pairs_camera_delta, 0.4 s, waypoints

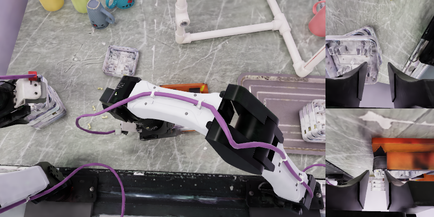R 41 54 687, 35 30 88, -5 -94 34, 35. L -365 10 623, 38 22 90, 25 91 -32, 46. Camera 706, -2 -34 -94

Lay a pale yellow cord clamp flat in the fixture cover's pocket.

R: position x=+5 y=+7 z=+8 rotation rx=+0.2 ry=+2.8 rz=-0.4 grip=-1 | L: position x=+0 y=+0 z=+0 rotation rx=+0.1 ry=+0.1 rz=+0.0 grip=+1
